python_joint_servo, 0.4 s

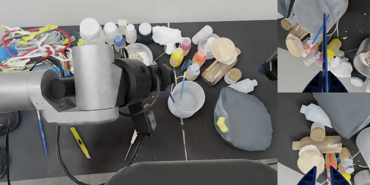R joints -43 -89 36 -113 88 -73 -96, 362 -303 205, 12 14 -98, -67 74 3, 17. L joints -65 43 -54 -126 -123 -77 -2, 337 -46 215, 28 -44 -85, 3 89 -45, 7. Camera 141 14 885, 23 -1 -97, -3 -100 0
right.servo_j([-0.759, -1.550, 0.627, -1.971, 1.533, -1.274, -1.667])
right.gripper.move(0.017)
left.servo_j([-1.136, 0.753, -0.943, -2.197, -2.154, -1.348, -0.027])
left.gripper.move(0.007)

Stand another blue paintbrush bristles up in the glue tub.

left.servo_j([-1.359, 0.652, -1.068, -2.134, -2.160, -1.353, 0.097])
left.gripper.move(0.000)
